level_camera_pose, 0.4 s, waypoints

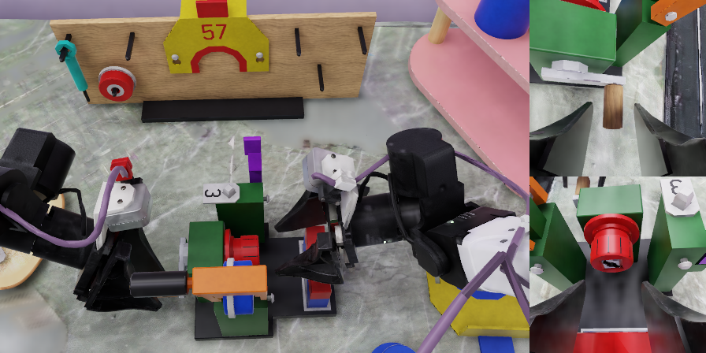R 19 594 250, -97 25 -4, -2 6 100, 57. L -140 598 201, 87 48 -13, 4 -33 -94, 44. Camera 706, -1 86 51, 100 1 0
R505649313403525496498506600057 L465650300587548487504467406044

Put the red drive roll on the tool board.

R503648312403525497498503600058
